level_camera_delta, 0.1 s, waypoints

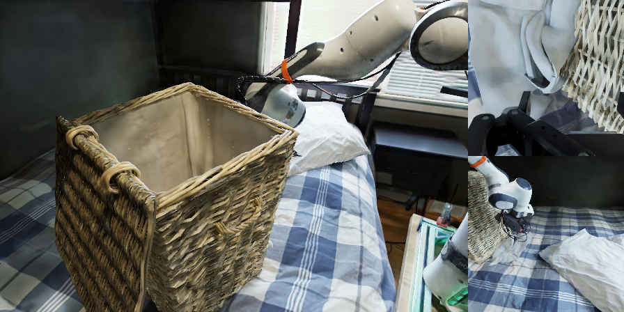R 9 537 743, -47 83 -29, -40 -50 -77, 86. Camera 734, 0 52 85, 100 -1 0

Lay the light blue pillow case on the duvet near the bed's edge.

R473544498511503505500
